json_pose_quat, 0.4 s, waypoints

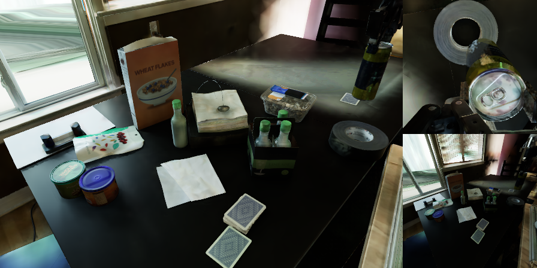R 238 -271 316, -3 1 -100, 31 95 0, 53. Camera 198 505 534, 50 -63 -59, -80 -60 -3
{"arm": {"position": [0.238, -0.271, 0.316], "rotation": [0.013, -0.157, -0.988, -0.002], "gripper": 0.053}}

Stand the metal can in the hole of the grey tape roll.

{"arm": {"position": [0.209, -0.294, 0.261], "rotation": [0.000, -0.123, -0.992, -0.001], "gripper": 0.013}}
